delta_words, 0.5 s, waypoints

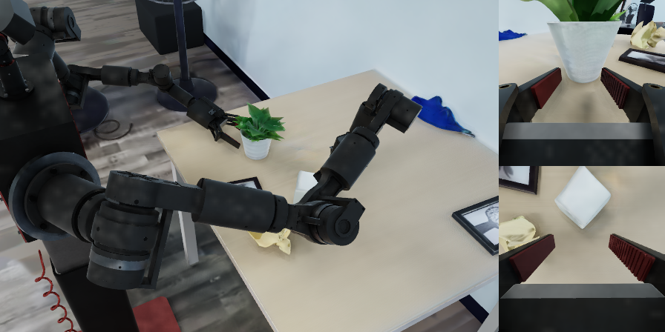R 235 864 892, -11 97 22, 88 0 47, 86. L -18 952 1222, 80 31 -51, -54 1 -84, 67. Camera 985, 0 66 75, 100 0 0

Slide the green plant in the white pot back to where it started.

R right 0 L left 66 up 31 away 73 tipaway 0 open 15
